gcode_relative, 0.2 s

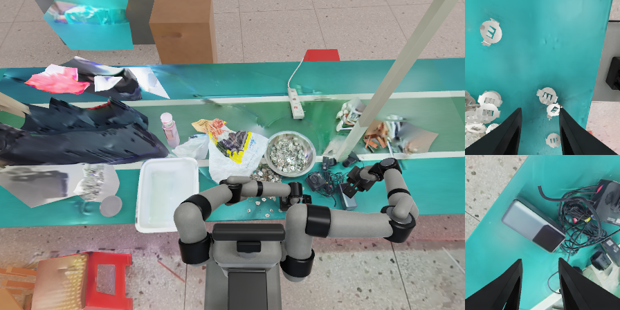R 304 -490 200, -1 0 -100, 71 70 -1, 33. L 271 -205 36, 2 1 -100, -100 0 -2, 34. Camera -159 29 1352, 48 2 -88, 0 -100 -2

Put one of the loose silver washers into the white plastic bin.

T1 G91 G1 X0.0 Y0.0 Z0.0 A0.0 B0.0 C0.0 S33.6
T2 G91 G1 X1.3 Y1.4 Z0.1 A0.5 B-0.4 C0.2 S34.1
